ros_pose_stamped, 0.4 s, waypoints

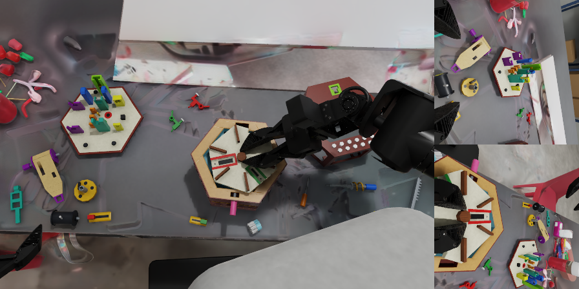R 375 -18 147, -9 76 -65, 99 12 -1, 21. L 270 454 146, 75 -30 -59, -39 -92 -4, 92. Camera 151 56 914, 31 -2 -95, -5 -100 0
right_pose: {position: {x: 0.3752, y: -0.0178, z: 0.1466}, orientation: {x: -0.603, y: -0.678, z: -0.277, w: 0.316}}
right_gripper: {position: 0.0210}
left_pose: {position: {x: 0.2696, y: 0.4540, z: 0.1463}, orientation: {x: 0.870, y: -0.189, z: 0.449, w: 0.072}}
left_gripper: {position: 0.0924}

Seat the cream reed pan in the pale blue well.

right_pose: {position: {x: 0.3759, y: -0.0130, z: 0.1484}, orientation: {x: -0.607, y: -0.670, z: -0.288, w: 0.314}}
right_gripper: {position: 0.0000}
